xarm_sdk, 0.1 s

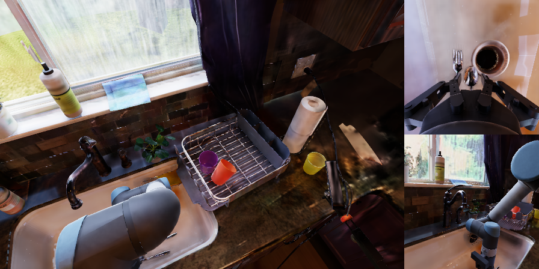R 462 152 -185, 0 5 -100, 100 -4 0, 51. Camera 151 -1 861, 58 -26 -77, -41 -91 0
arm.set_servo_cartesian([462.2, 152.0, -184.8, -179.8, -3.1, 87.9])
arm.set_gripper_position(513)

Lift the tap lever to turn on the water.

arm.set_servo_cartesian([449.1, 144.6, -103.7, -179.8, -3.5, 84.6])
arm.set_gripper_position(512)
